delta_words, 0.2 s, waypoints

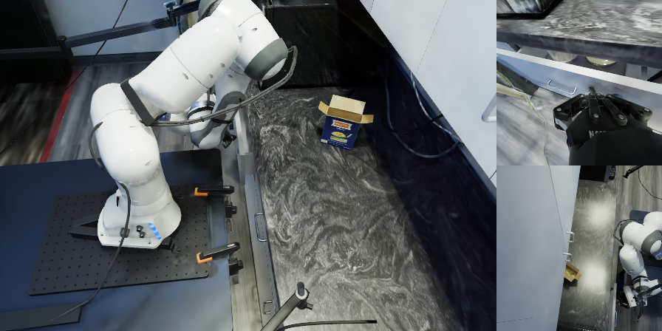R -60 951 984, 58 69 44, 46 18 -87, 0. Camera 869, 0 75 66, 100 0 0

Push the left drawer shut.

R right 34 down 4 away 1 tipnear 1 tipright 3
